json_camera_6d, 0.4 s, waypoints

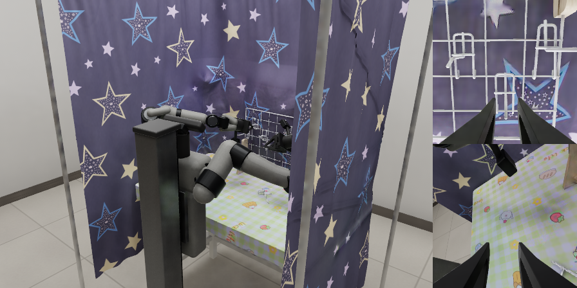R 239 13 1687, -76 22 61, 65 30 70, 28. L 170 -88 1893, 63 4 78, -75 -23 62, 21. Base. Camera 857, 0 -94 -34
{"right": {"position": [0.239, 0.013, 1.687], "rotation": [0.030, -0.930, 0.367, 0.648, 0.298, 0.701], "gripper": 0.028}, "left": {"position": [0.170, -0.088, 1.893], "rotation": [-0.202, 0.973, 0.111, -0.753, -0.227, 0.617], "gripper": 0.021}, "base": [0.000, 0.000, 0.000]}

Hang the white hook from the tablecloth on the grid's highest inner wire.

{"right": {"position": [0.239, 0.013, 1.687], "rotation": [0.030, -0.930, 0.367, 0.648, 0.298, 0.701], "gripper": 0.030}, "left": {"position": [0.159, -0.089, 1.879], "rotation": [-0.199, 0.974, 0.111, -0.755, -0.224, 0.616], "gripper": 0.021}, "base": [0.000, 0.000, 0.001]}
